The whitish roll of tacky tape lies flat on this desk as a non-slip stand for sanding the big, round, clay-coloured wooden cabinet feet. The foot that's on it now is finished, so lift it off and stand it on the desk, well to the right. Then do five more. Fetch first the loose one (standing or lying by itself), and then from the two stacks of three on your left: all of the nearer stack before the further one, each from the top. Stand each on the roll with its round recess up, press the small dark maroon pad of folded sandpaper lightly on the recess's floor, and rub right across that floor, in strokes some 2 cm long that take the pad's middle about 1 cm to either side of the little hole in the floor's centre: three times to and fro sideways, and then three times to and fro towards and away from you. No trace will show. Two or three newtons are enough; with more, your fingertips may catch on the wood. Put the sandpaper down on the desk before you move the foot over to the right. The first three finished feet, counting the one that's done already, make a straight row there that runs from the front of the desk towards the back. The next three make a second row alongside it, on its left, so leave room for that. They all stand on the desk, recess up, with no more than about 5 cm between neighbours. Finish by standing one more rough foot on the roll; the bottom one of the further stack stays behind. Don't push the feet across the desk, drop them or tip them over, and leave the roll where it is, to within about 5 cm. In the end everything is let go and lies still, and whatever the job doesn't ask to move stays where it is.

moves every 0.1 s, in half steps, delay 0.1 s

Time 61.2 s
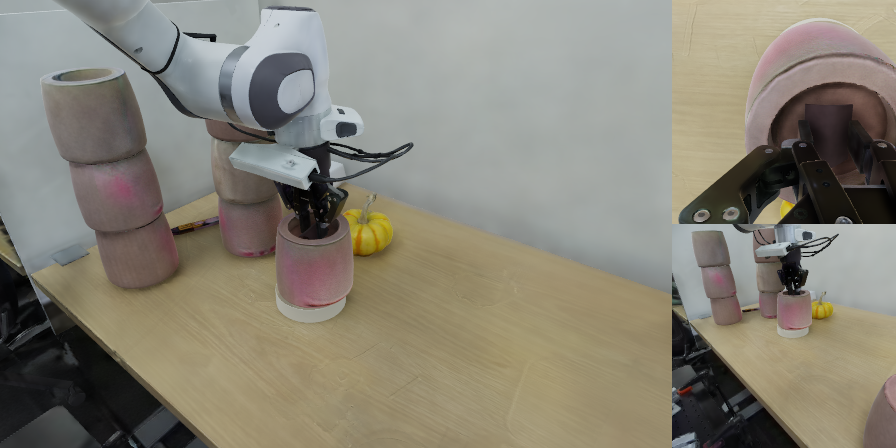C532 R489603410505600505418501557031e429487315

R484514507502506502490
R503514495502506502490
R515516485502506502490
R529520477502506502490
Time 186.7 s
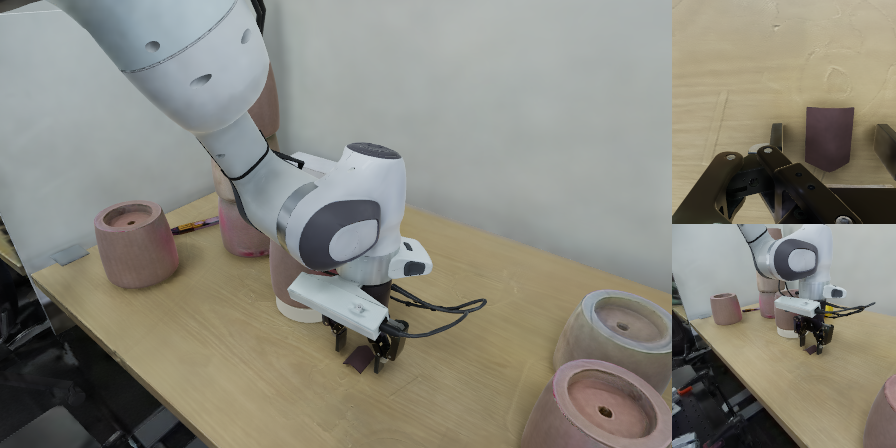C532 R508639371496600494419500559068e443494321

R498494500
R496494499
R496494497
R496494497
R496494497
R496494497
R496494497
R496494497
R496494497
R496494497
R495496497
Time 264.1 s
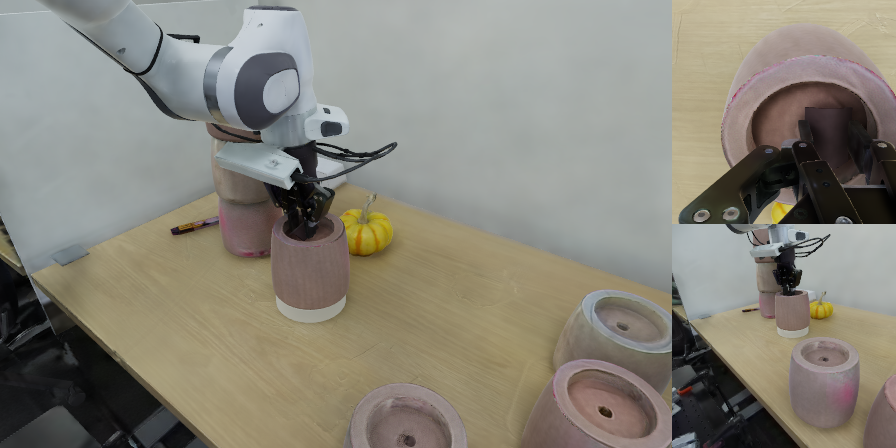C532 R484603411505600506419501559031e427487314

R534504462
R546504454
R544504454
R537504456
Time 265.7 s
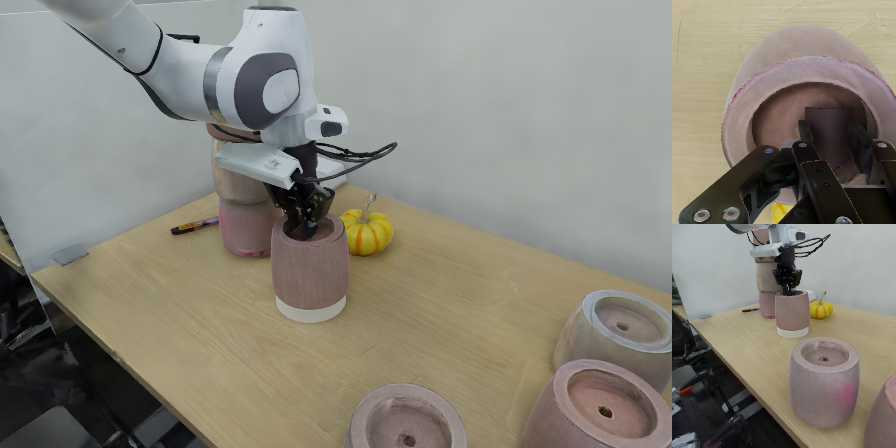C532 R484603410505600506419501559031e427487314

R534502462
R546502454
R543504456
R539502457
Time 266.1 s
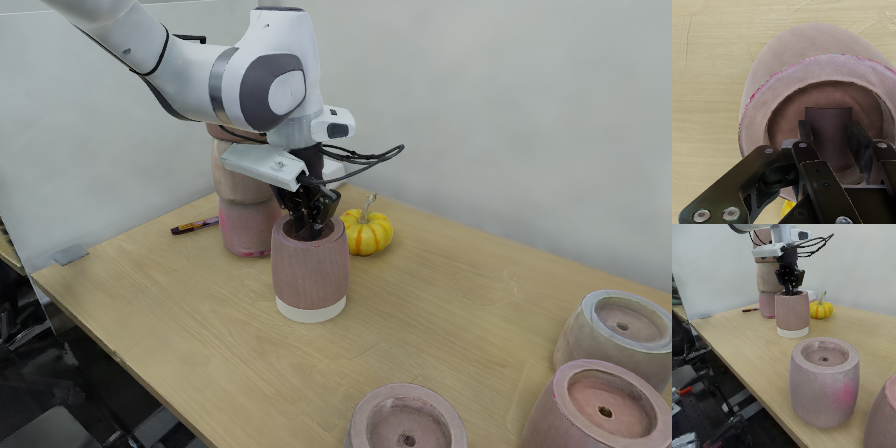C532 R488603408506600506420501561031e427487313

R520502469499494504490
R504502480499494504490
R485502493499494504490
R473502503499494504490
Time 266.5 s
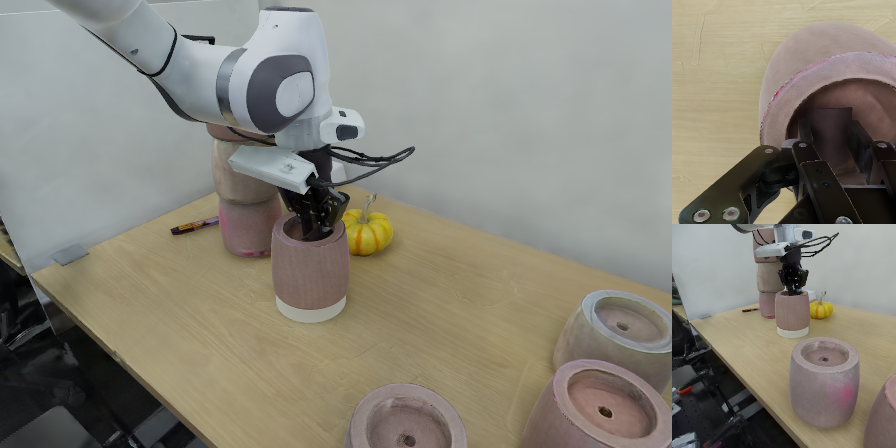C532 R490603407506600506421501561031e428487313

R463502511499496504490
R451502519
R451502521
R453500519
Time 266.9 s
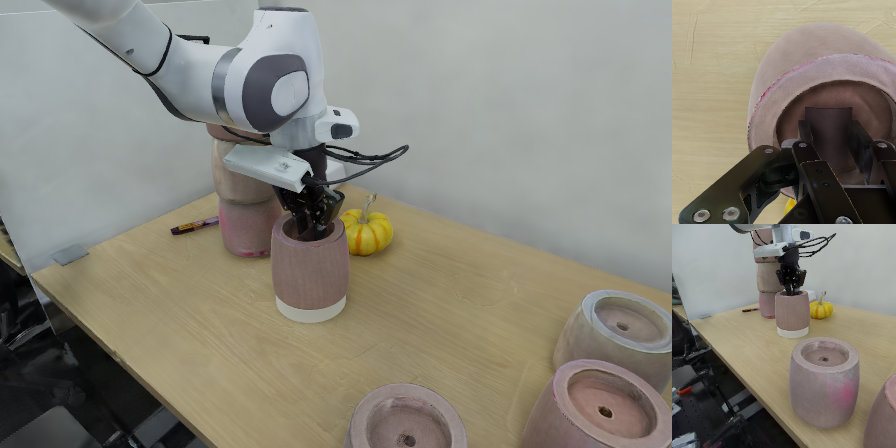C532 R488603408506600506420501560031e427487313

R470502508
R488502498
R502506490
R509508485
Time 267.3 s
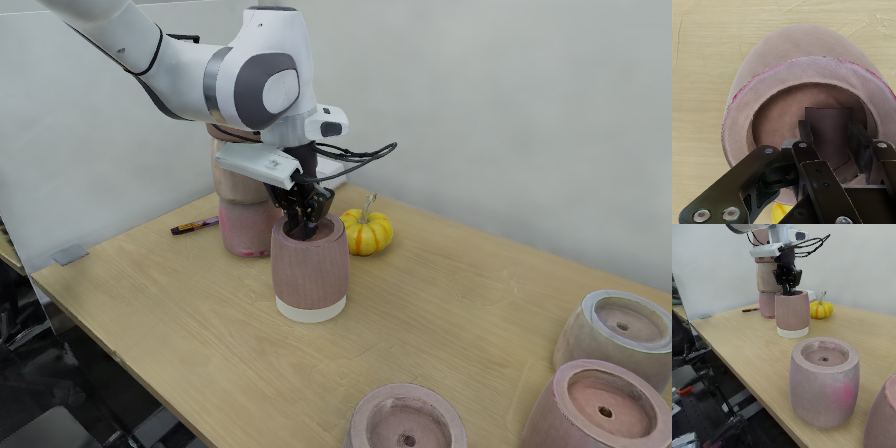C532 R484603410505600506419501559031e427487314

R514512482
R520514480
R520514482
R523516478
R527516477
R527514477
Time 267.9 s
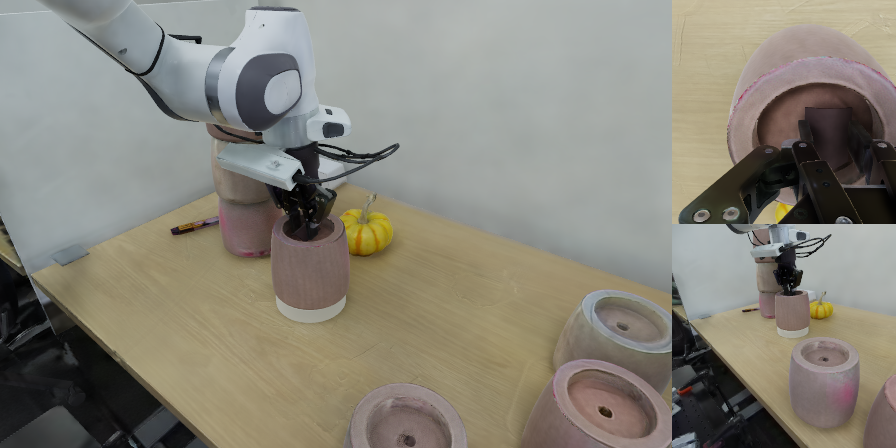C532 R485603410505600506420501560031e427487313

R523514478
R520514480
R516514483
R516514483
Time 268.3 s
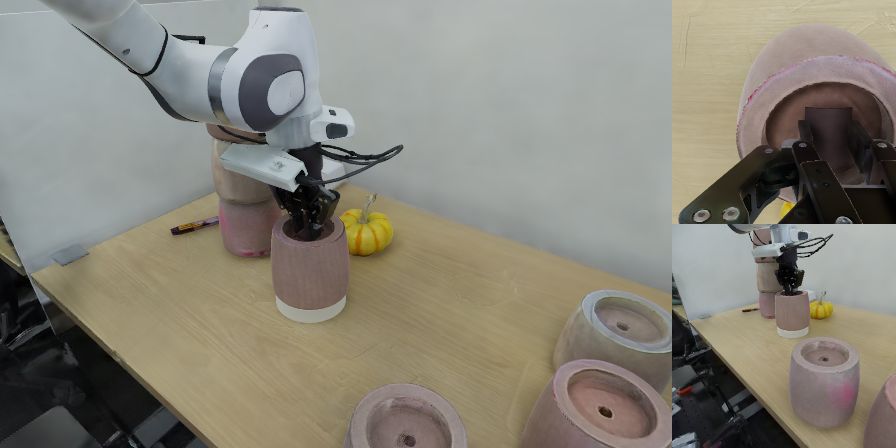C532 R486603409505600506420501561031e427487313

R500500500500500500490
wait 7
R503500505
R507500507
R513500515
R522502523
R526502525
R529502528
R520504520
R513504509
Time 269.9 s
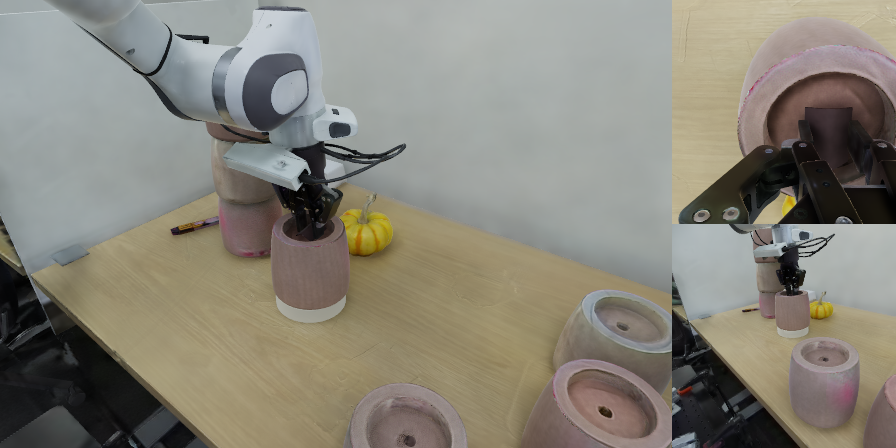C532 R488603410506600506421501561031e428487314

R500504492
R488502477
R478502465
R469500451
R464500446
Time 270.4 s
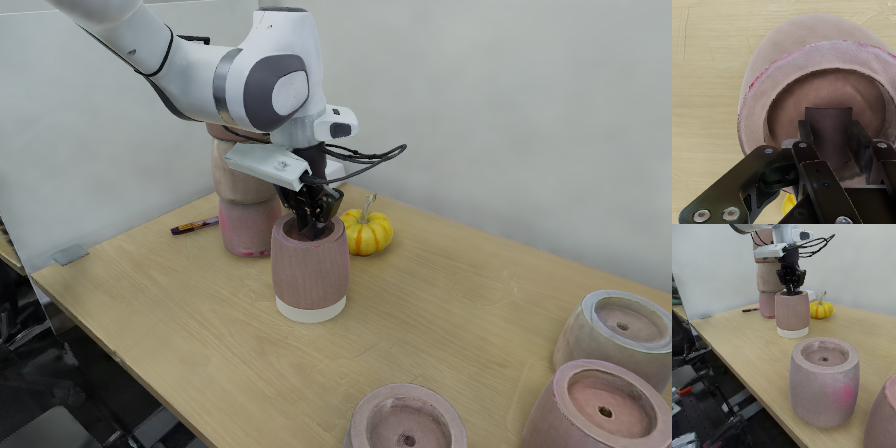C532 R488603410506600507421501561031e428487314

R462500444
R473500460
R484500476
R500502500
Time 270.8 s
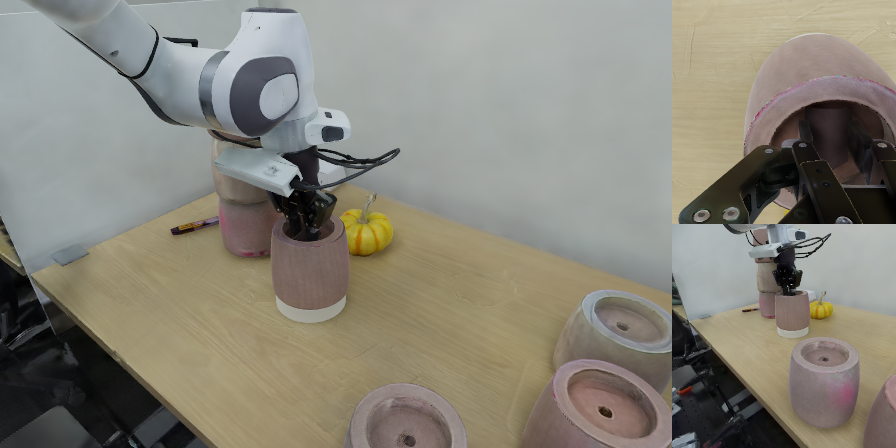C532 R485603406506600507421501561031e425486311

R513502519
R522502531
R532502545
R535504548
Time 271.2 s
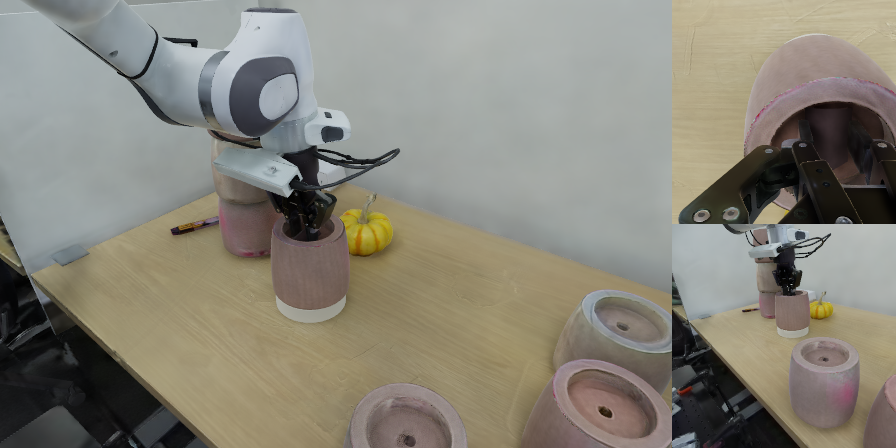C532 R486603406506600507421501561031e426486311

R534506545
R521506527
R512504511
R498502489
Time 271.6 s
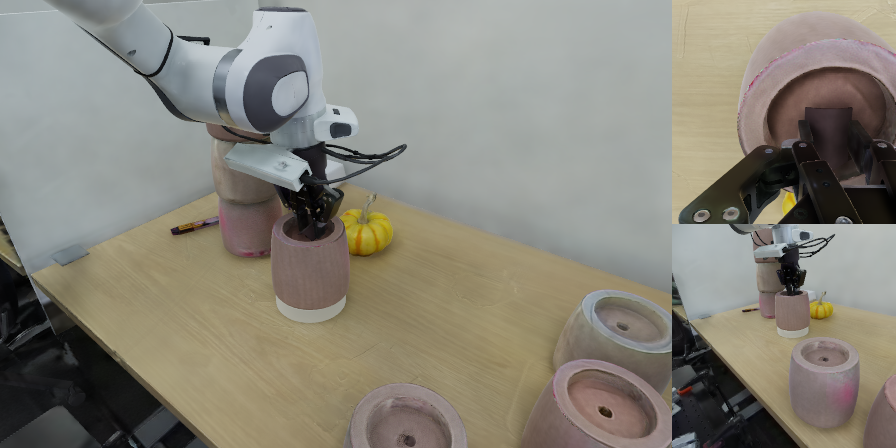C532 R488603411506600507421501561031e428487314

R487502475
R477500463
R467500449
R462500444
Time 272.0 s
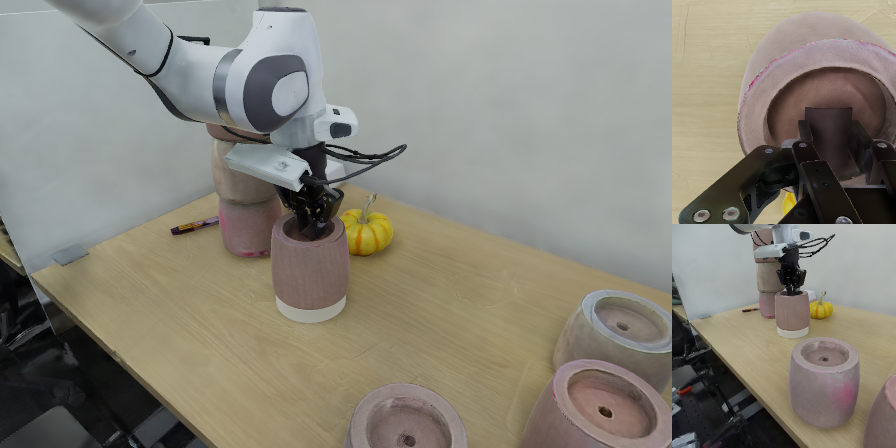C532 R488603411506600507421501561031e428487314

R462498444
R473498460
R484498476
R500500500
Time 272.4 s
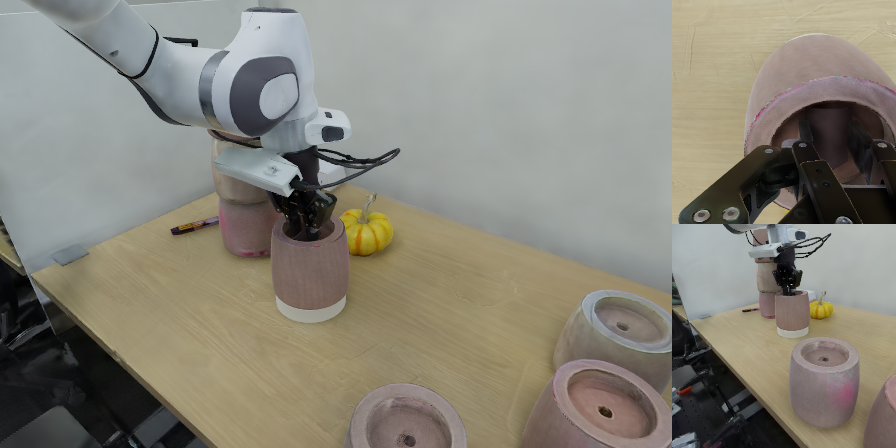C532 R485603406506600506421501561031e425486311

R513502519
R524504533
R533508547
R535510550
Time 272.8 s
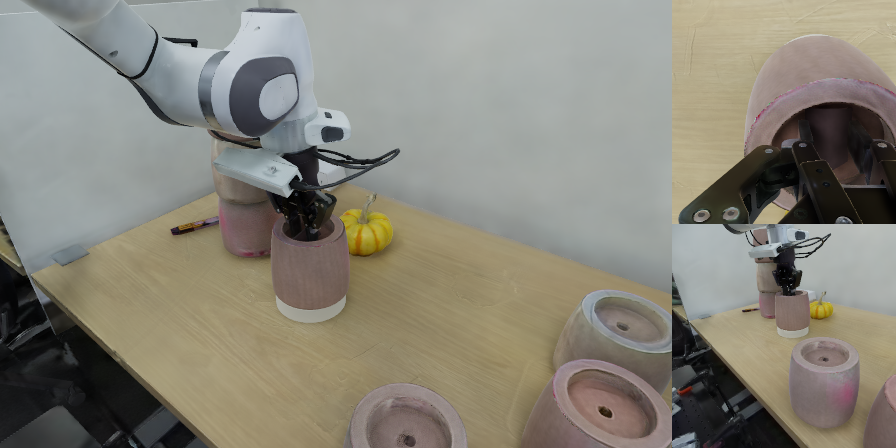C532 R486603406506600507421501561031e426486311

R534510545
R523510527
R514506513
R499508494
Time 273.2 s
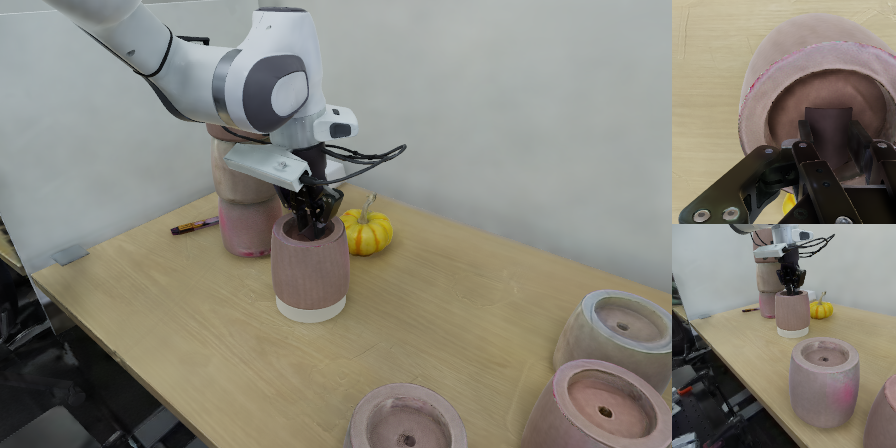C532 R488603410506600507421501561031e428487314

R488506479
R478506465
R467504451
R464506446
R460506443
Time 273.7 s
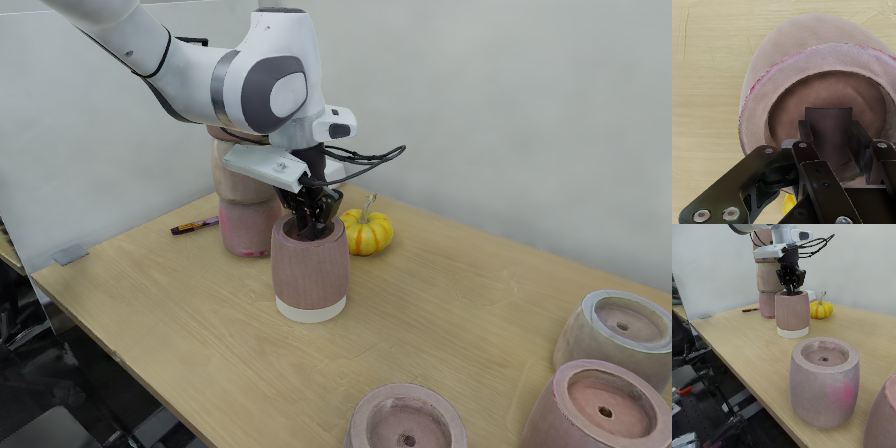C532 R488603410507599508421501561031e427487313

R470506457
R481506474
R495506495
R506504509
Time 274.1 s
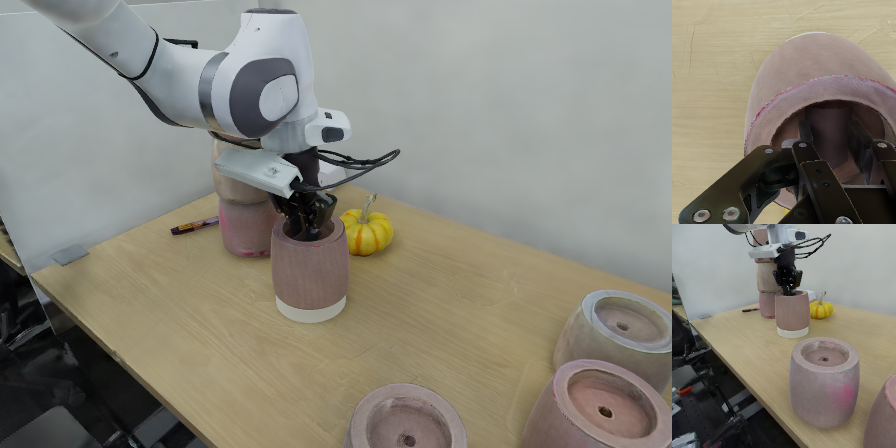C532 R486603406507600507421501561031e425486311

R507504514
R514504521
R517504526
R520504531
R522504531
R523504529
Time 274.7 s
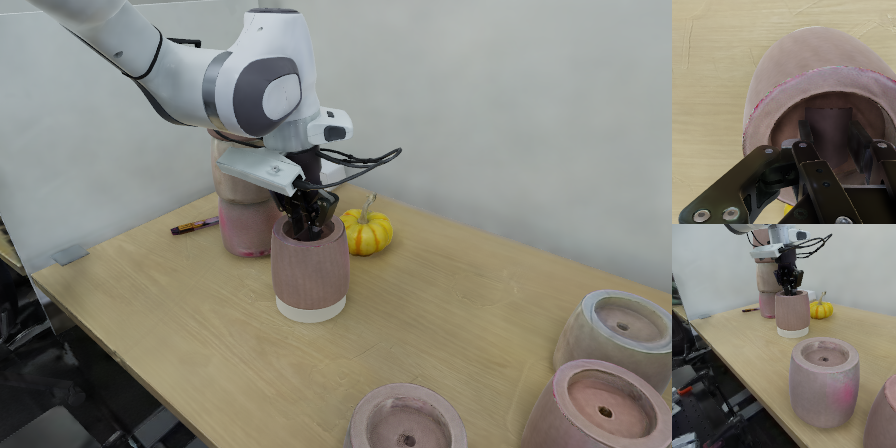C532 R487603408507600507421501561031e426486312

R523504529
R523504529
R520502524
R516502520
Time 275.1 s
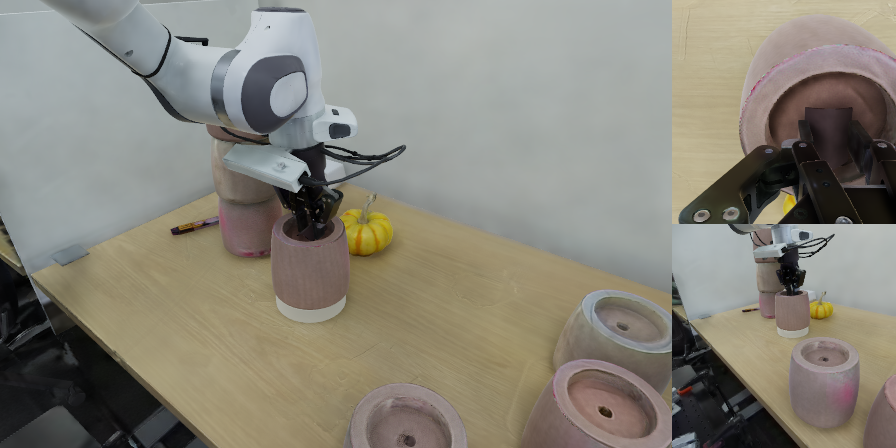C532 R488603410506600507421501561031e428487314

R513502515
R512502513
R510502510
R500500500500500500490
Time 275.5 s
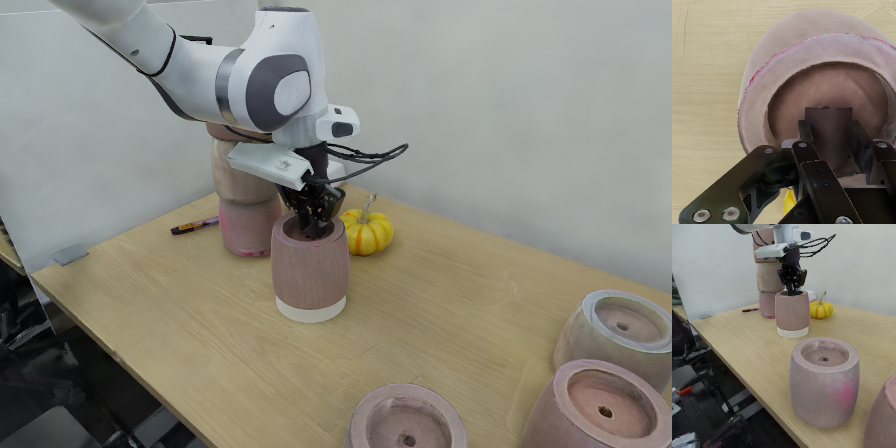C532 R489603411506600507421501561031e428487315

R500500500
hold
hold
hold
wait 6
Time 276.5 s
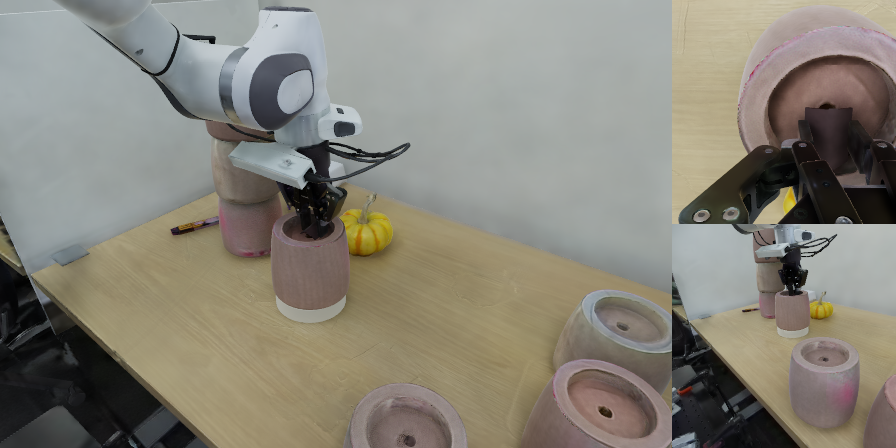C532 R489604412506600506421501561031e429488316

hold
R495496493
R492494490
R489486485
R487478483
R487460483
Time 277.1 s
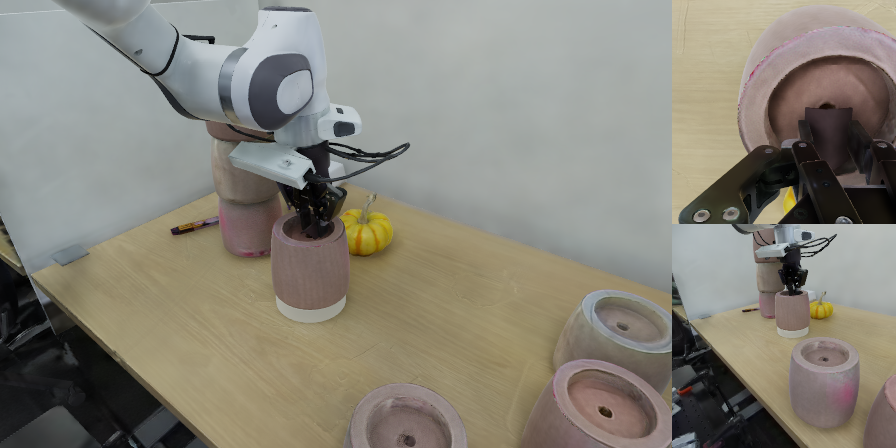C532 R489603412506600507421501561031e429488315

R487444483
R495432464498500502490
R503428445
R513440423495498505490
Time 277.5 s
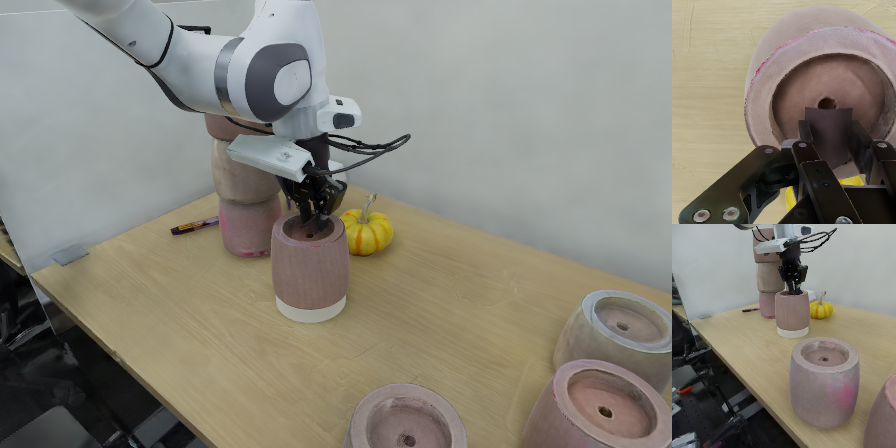C532 R490599411507599507421501561031e427487313

R518458408495498507490
R520478400495498507490
R518490398494498509490
R516498401496498509490
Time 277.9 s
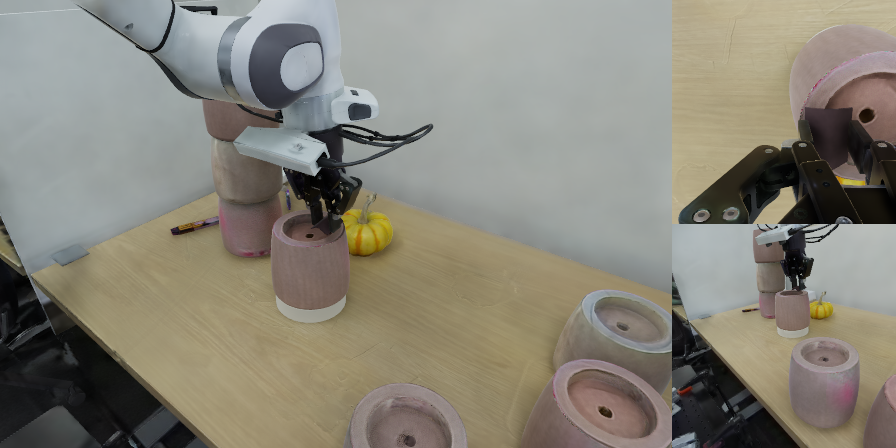C532 R495594401507600505421502561031e425485308

R513500403496498509490
R511504406498498510490
R510508410498498510490
R509518416498498508490
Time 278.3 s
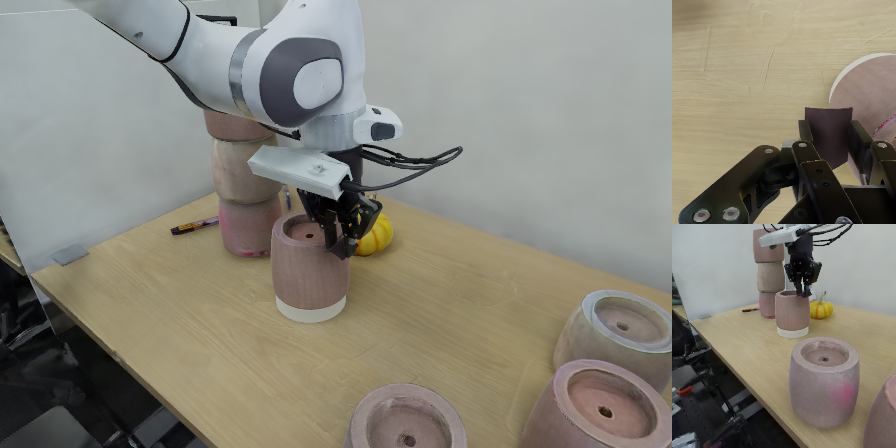C532 R501598386505600501421503561031e425484304

R507528424500498508490
R504544438500498508490
R502556447501498506490
R501568465501498506490
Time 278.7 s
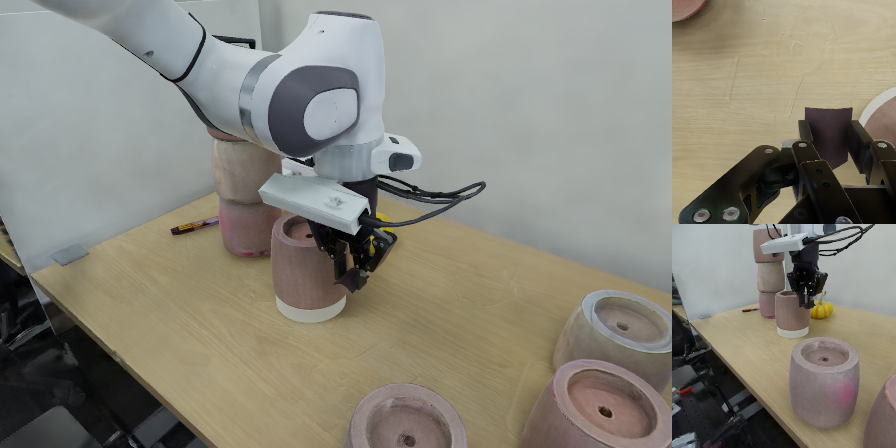C532 R504604375502600498420503560031e426484303

R500578480501498506490
R500588492500500508490
R500594500500500508490
R501594504500500508490
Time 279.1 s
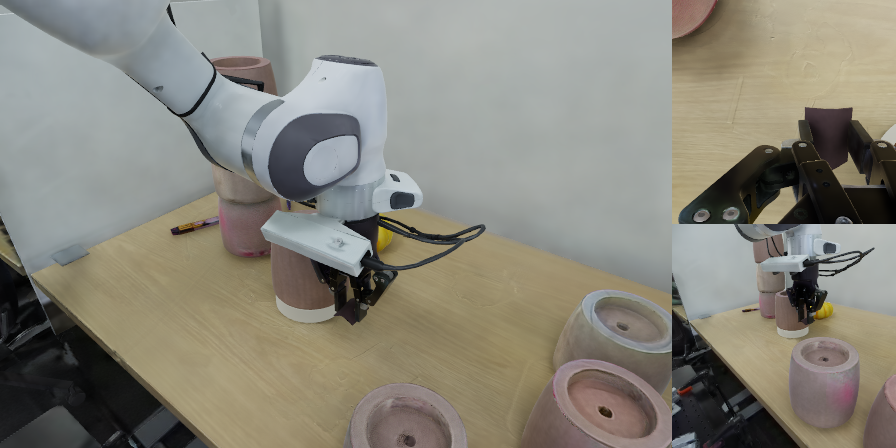C532 R504615370501600497420503559031e429485305

R500588508500500508490
R500566508502500509490
R500554510503502507490
R502542513503502507490
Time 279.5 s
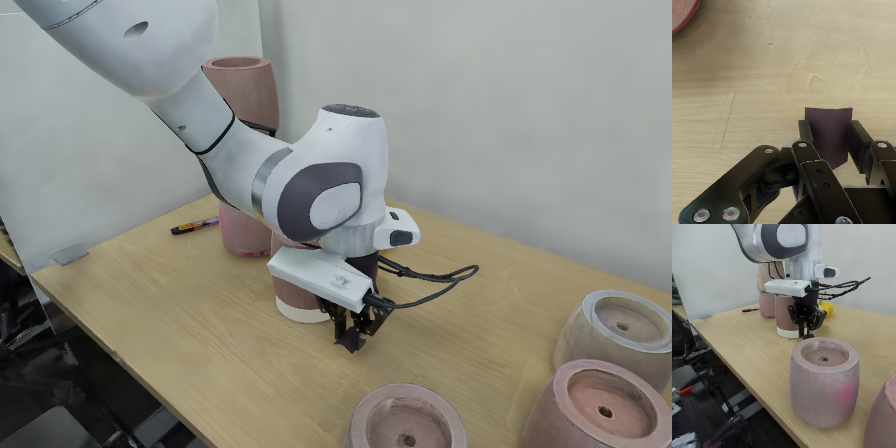C532 R504627370500600495419503559031e434488312

R502534513503502507490
R501524515505502507490
R503522515505502505490
R503520517505502505490
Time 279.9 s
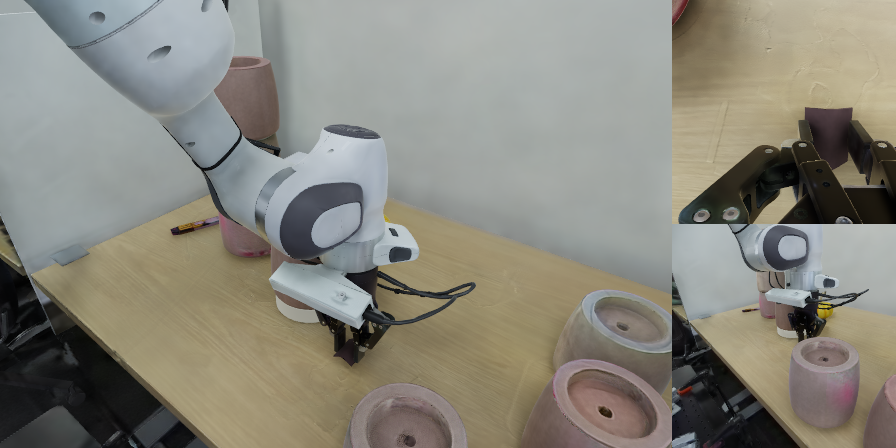C532 R504633369499600494419503559031e438490315

R503520517505502505490
R501520515505502505490
R501514516505502505490
R501516516505502505490
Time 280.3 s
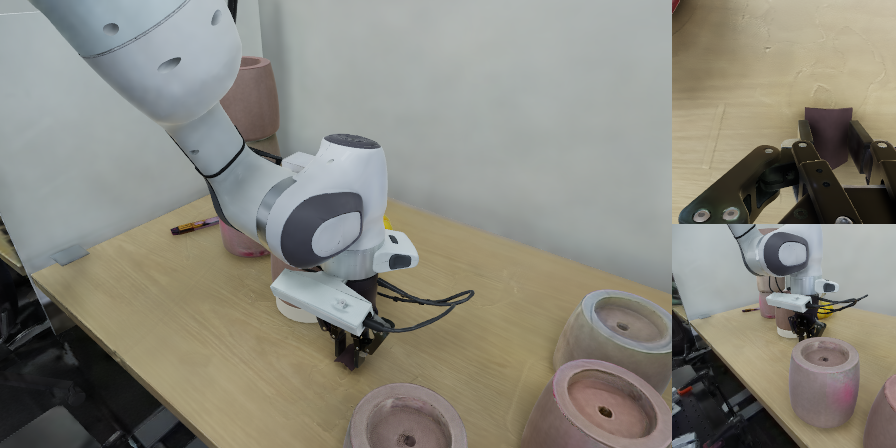C532 R504636369499600494419503559031e439491317

R501516516505502505490
R501512516505502505490
R501508516505502507490
R501504516505502507490
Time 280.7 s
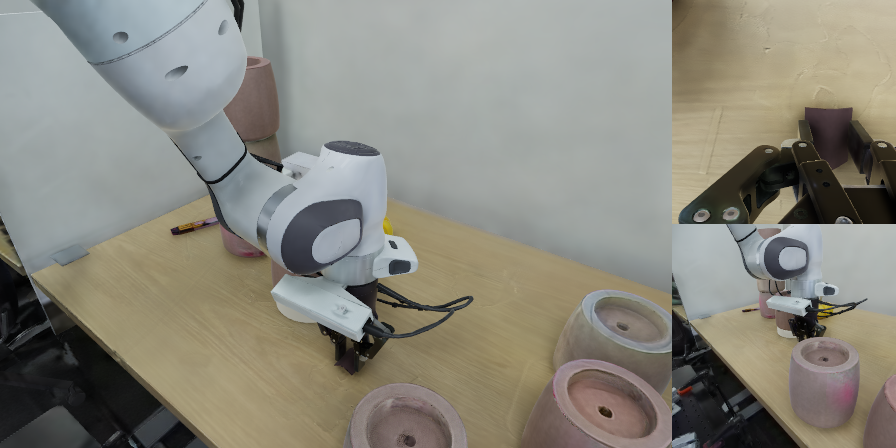C532 R504638369499600494419503559031e440492318

R501500516505502505490
R501500516505502505490
R499500516505502505490
R500500512503502505490
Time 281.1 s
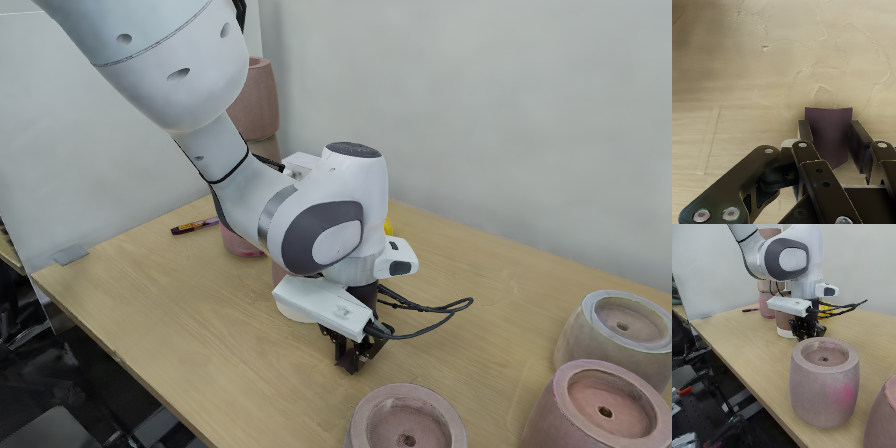C532 R504638370499600495419502559031e440492318

R500500508
hold
hold
R496500497
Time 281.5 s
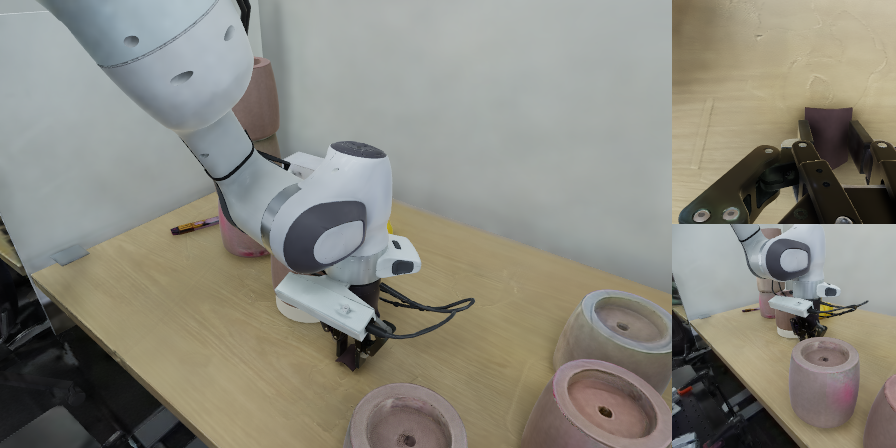C532 R505639371498600497420500559031e441493319

R496498497
R496498497
hold
hold
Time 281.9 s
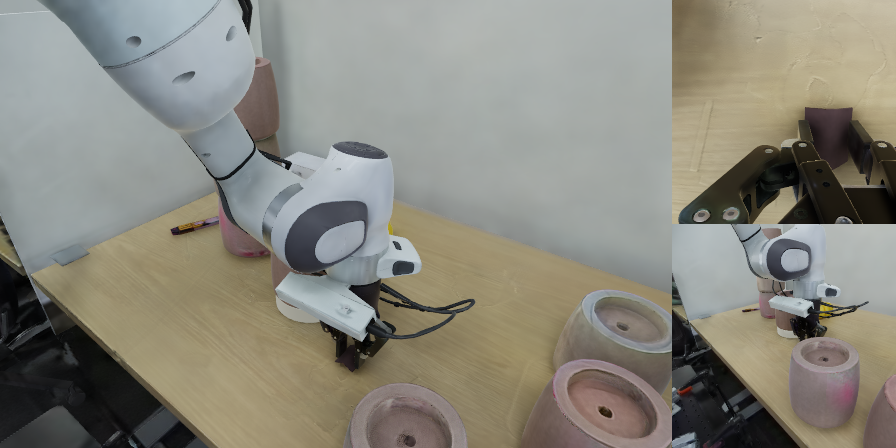C532 R504639371497600496420500560031e441493319

hold
R500498500500500500514
R500498500500500500506
R500498500500500500515
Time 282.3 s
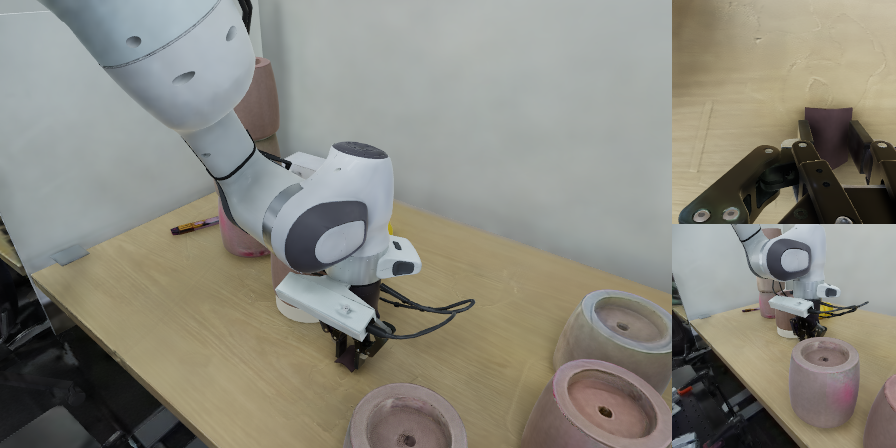C532 R504639371497600496420500560033e441493319

R500498500500500500512
R498478500500500500508
R498460500
R498432500
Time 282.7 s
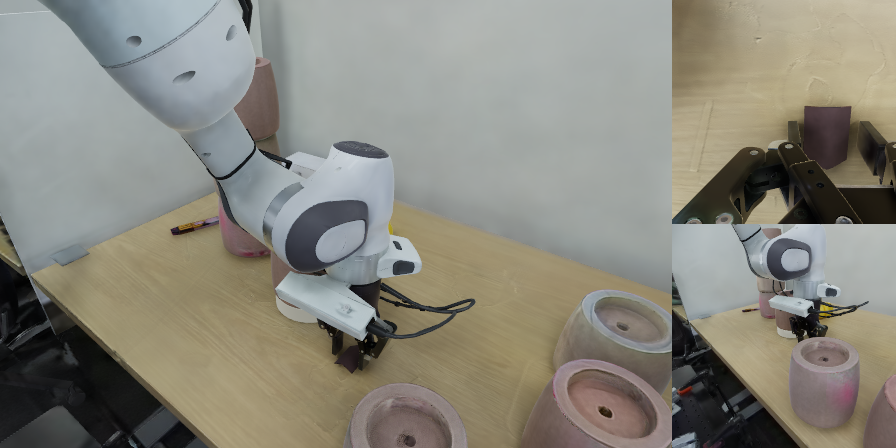C532 R504638371496600496420500560046e441492318

R498408498502500498500
R497392495
R496386491
R496388487503500496500
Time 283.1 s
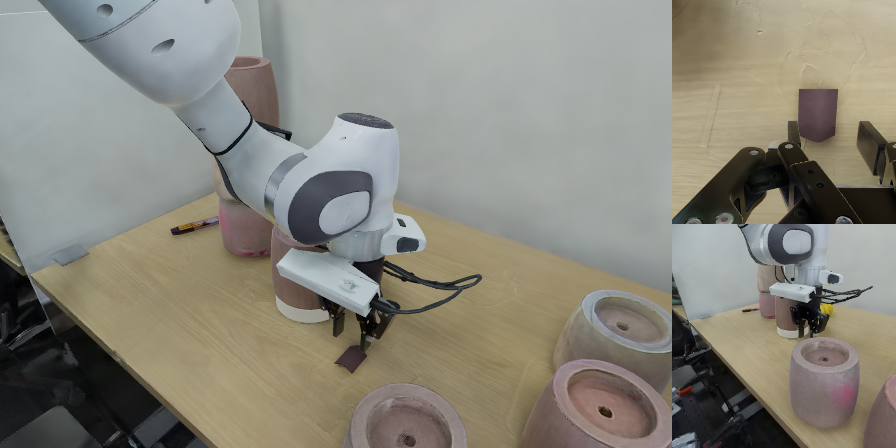C532 R505630373496600496420499559046e438490315

R497392485
R498396487501500494530
R500398490501500494530
R500400500499500494530
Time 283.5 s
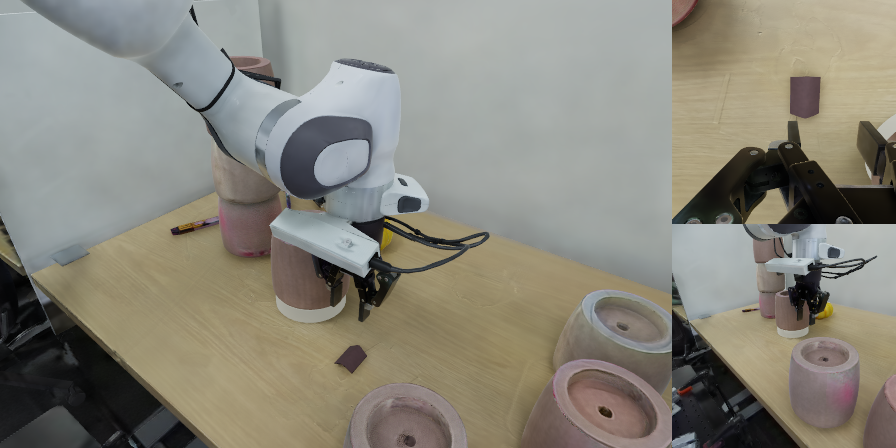C532 R504615373495600498420497559046e431486307

R498402508499500494517
R495412527497500493500
R489424545497500493500
R483444564497502493500
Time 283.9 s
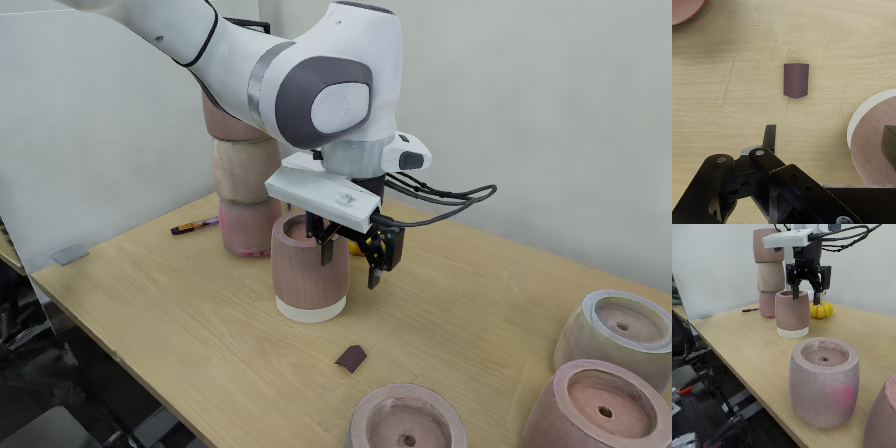C532 R503599376496600500419496558076e425484302

R481462576497504493500
R482482582497506493500
R485496587497506493500
R491516584497506495500
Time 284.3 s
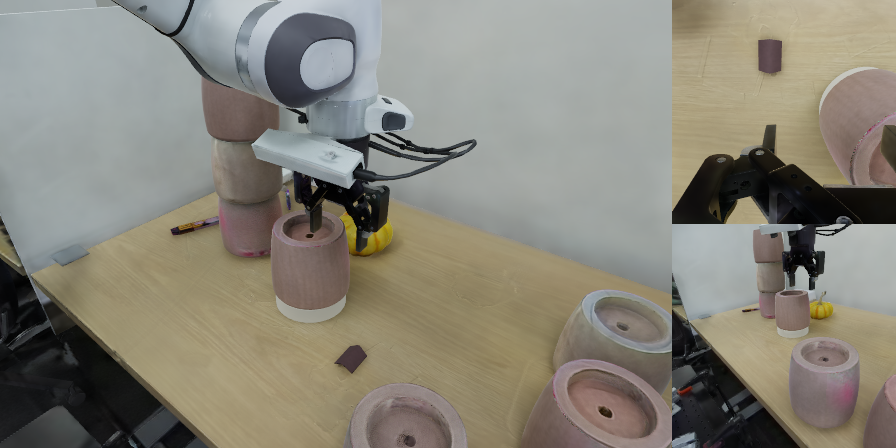C532 R499592387497600502418497557076e424484303

R497530575495506495500
R502534564495508495500
R509540547497508495500
R514540531497506493500
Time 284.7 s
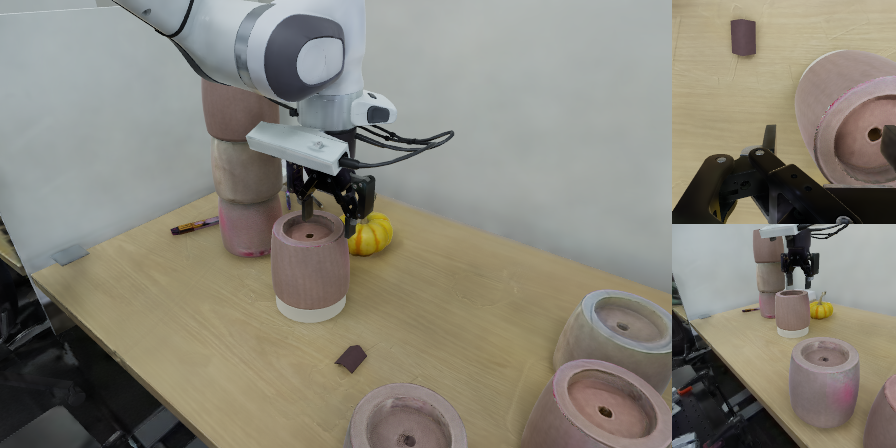C532 R496593396497600501418497557076e426485308

R516538522499506494500
R515534515499506494500
R513530515500506492500
R512522513500506492500
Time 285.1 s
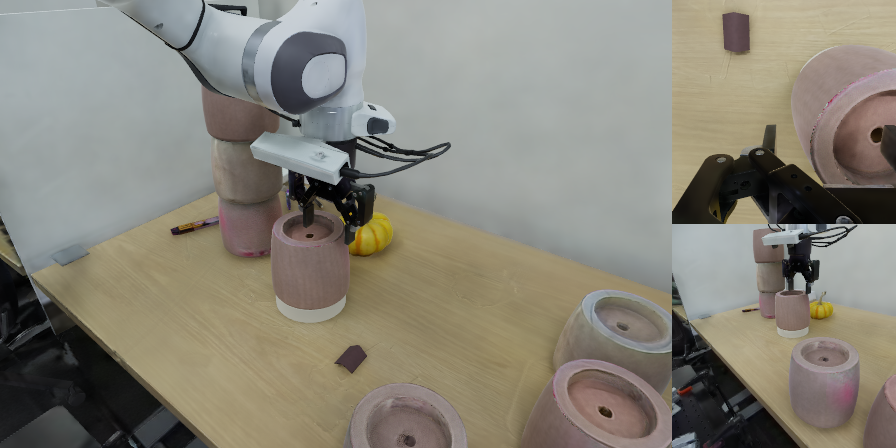C532 R496599399496600501418497557076e429486311

R510522512500506492500
R510524510500506492500
R510526510500506492500
R509524508500506492500
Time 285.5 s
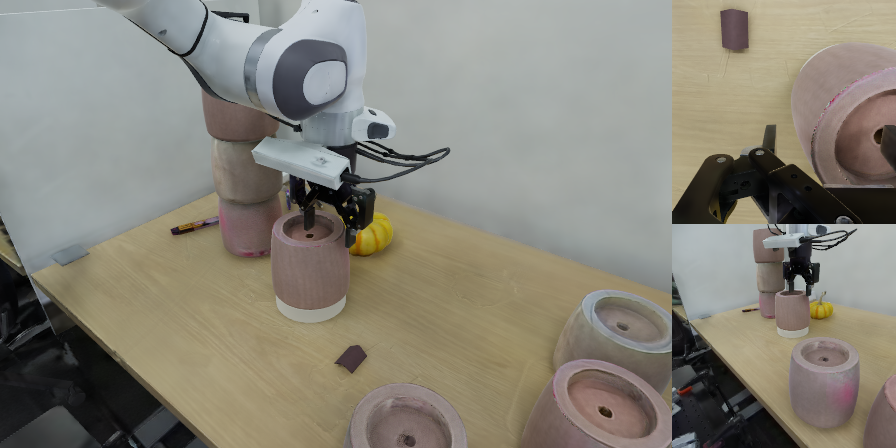C532 R496600399497600501418497557076e430487312

R509520506499506494500
R507516505499506494500
R507512505500506492500
R509510506500506492500
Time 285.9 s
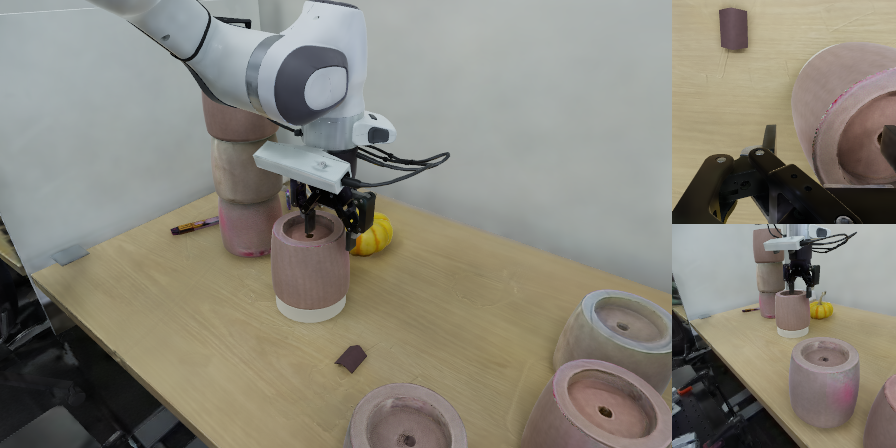C532 R496602400496600500418497557076e430487313

R509510506500506492500
R507510504499506494500
R506510499497504493500
R505506497
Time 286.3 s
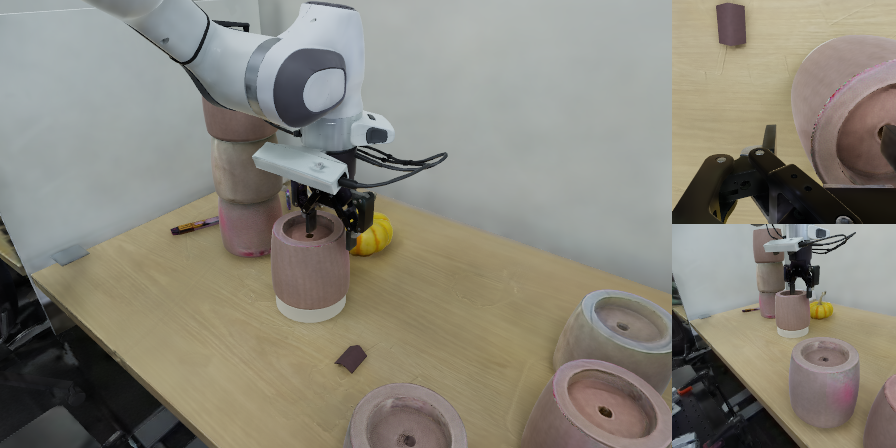C532 R496603401498600501419498559076e430487314

R505502495
R503498496
R503498496
R503498496
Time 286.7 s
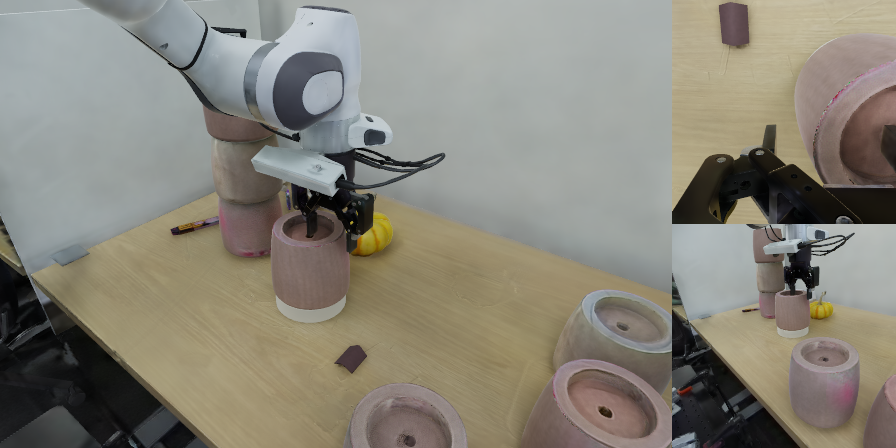C532 R497604401500600500420500559076e431488314

hold
hold
hold
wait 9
R498498500502498500460
